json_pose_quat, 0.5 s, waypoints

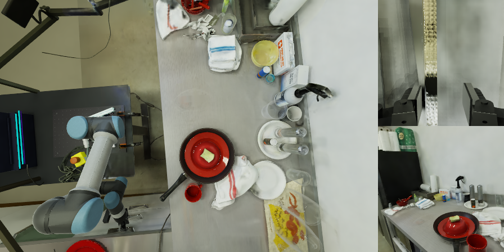R 116 -613 -81, 1 -79 -62, -1 62 -79, 35. Camera 555 -81 1046, 0 6 -100, 100 -7 0
{"arm": {"position": [0.116, -0.613, -0.081], "rotation": [0.002, -0.004, 0.899, -0.439], "gripper": 0.035}}

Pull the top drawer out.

{"arm": {"position": [0.118, -0.588, -0.081], "rotation": [0.002, -0.005, 0.944, -0.330]}}
